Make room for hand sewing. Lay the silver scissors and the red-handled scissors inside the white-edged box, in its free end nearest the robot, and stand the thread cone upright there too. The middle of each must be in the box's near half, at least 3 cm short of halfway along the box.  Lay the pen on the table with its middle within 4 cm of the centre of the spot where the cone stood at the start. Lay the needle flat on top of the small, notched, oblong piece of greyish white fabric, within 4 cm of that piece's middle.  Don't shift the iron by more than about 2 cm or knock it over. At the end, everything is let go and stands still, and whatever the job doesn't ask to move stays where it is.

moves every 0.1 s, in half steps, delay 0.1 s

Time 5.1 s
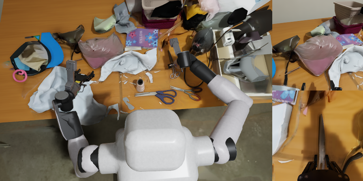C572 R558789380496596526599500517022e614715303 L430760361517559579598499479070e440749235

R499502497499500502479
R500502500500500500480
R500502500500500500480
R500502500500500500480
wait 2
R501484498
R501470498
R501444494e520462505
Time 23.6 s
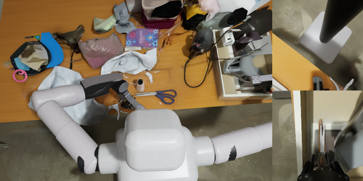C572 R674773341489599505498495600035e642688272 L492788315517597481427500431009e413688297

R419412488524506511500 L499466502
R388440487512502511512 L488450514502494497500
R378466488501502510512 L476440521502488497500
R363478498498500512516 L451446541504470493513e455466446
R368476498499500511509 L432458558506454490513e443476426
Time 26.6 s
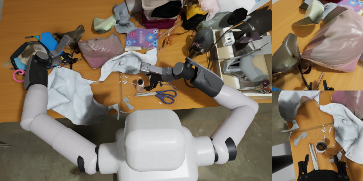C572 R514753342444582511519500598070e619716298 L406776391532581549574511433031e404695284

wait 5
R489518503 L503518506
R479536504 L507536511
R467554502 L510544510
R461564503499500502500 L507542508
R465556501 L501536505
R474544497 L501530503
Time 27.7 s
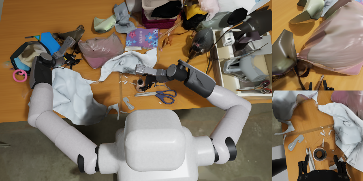C572 R508763345444582513520499598070e615720299 L408784393532581549573511433031e408699288

R485522498e492500507 L499516502
R495508497e500494504 L500504500
hold
hold
hold
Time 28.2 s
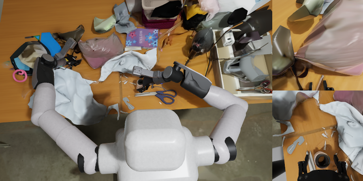C572 R505767344444582512520500598070e612722299 L408787393532581549573511433031e409701289

hold
hold
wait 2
R500500500500500500485 L499500502500498500488
R500500500500500500485 L499502502500498500488
R498500499500500500475 L500506500500500500481
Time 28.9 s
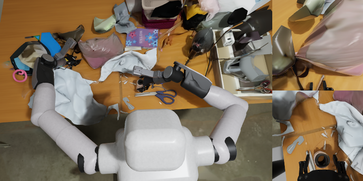C572 R505768345444582512520499598061e613722299 L408787393532581549574511434024e409701289

R498500499500500500483 L500508500500500500487
R500500500500500500478 L501508498499500502490
R500500500500500500486e505486507 L503506499
R498500499500500500461e507484508 L501506498498500499493
R502500504500500500461 L499506497498500499494
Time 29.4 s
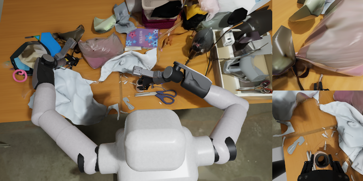C572 R505767344444582512520500598040e613721300 L408787393532581550574512434005e409701289

R500484500500500500461 L500488496497500501495
R503468499 L500468491
R508446498 L495448469
R518434497 L490442446
R517444498 L490456446
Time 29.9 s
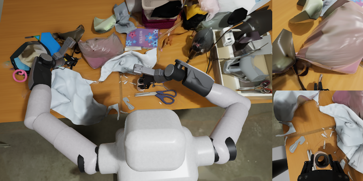C572 R507761344444582511520500598040e614718301 L407781389532582548574511434005e405697284

R514460499e521460507 L495468460
R508480498e515468506 L499486481
R505492503 L497494494
hold
hold
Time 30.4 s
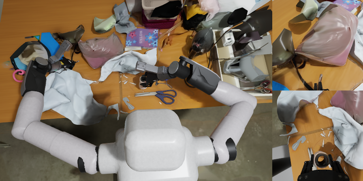C572 R509753344444582512520499598040e617713302 L407775382532581548574511433005e398692275

hold
hold
hold
hold
hold
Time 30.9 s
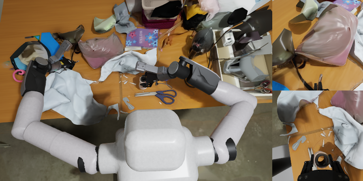C572 R509754344444582512520499598040e618712302 L406775382532582548574511433005e398692274

hold
R518494501499502502490 L506494490
R537486500499506502490 L513488477
R571476501500510500490 L529476457503504499496
R596470497498512499490 L541466440
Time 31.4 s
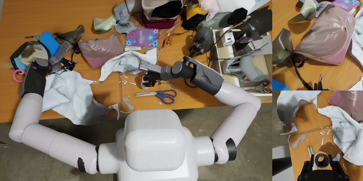C572 R514751344444581513522500598040e622710298 L408774379531582549574511433005e397691270

R622468501499516497490 L560460428501506498496
R633468500501520498490 L578456425501508498496
R641474500501520498490e577414390 L598466436501510498496
R644480497499518497490e561406385 L609478450501510498496
R648488499499518497490 L622490464501512498496
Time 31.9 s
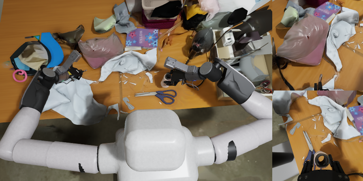C572 R544743343445581521535500594040e639694277 L425766362534582547570511430002e392686255

R648492499499518497490 L624496472500512500500
R652500497498520496490 L627502476500512500500
R652504497498520496490 L629502477501514498500
R500500500500500500490 L500500500500500500500
R500500500500500500490 L500500500500500500500
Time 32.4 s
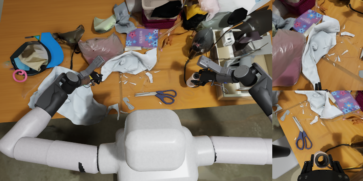C572 R575741344450582528547499588040e645673254 L451766357538581544564512424000e393687258

R498494492501496505490
R536504502499506497490 L533498494
R503504499 L505500499
hold
hold
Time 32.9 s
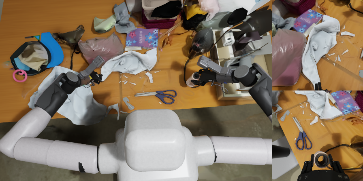C572 R575740343448581528546499589040e645673253 L451766357537581545565513425000e393687258

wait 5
R517500498498502499490 L497500501500496500514
R533500498498504499490 L495502501498494499508
R567500499501508498490 L490504501497488498506
R591502499499512497490 L484504504497482498500
R617504498497516498490 L479506504497480498500
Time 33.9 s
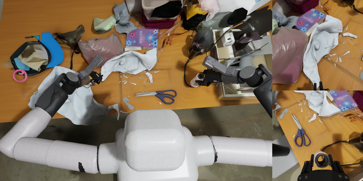C572 R583740343449581529548499588040e644670250 L450766357535582546570511429007e393687257

R626502498498516499490 L477506503497476498500
R637504498499518497490 L473510503495470497511
R635502497499518497490 L473510503495468497511
R635502497498518496490 L468514504494468499516
R634502499498518496490 L468516504494466499510
